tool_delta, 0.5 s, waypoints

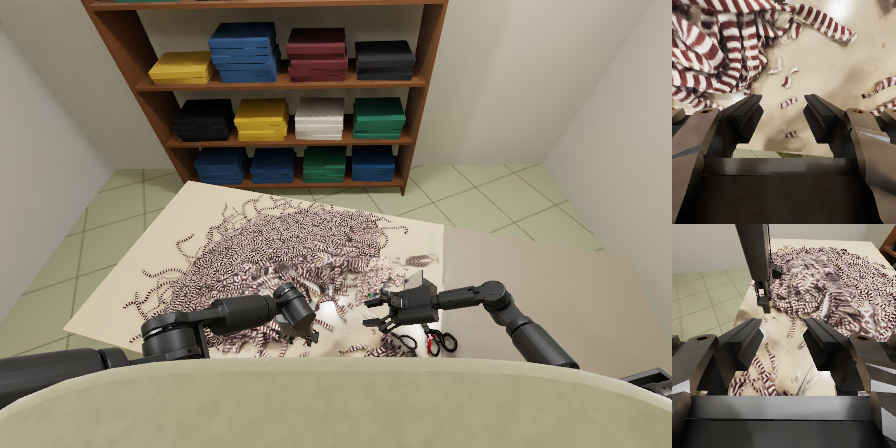R 81 824 340, -79 60 11, 14 0 99, 45. L -132 977 311, 0 100 -1, 99 0 -12, 47. Base. Camera 1053, -1 77 64, 100 2 0

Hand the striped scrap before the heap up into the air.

R501502500500500500486 L502496515500500499487 B500500500
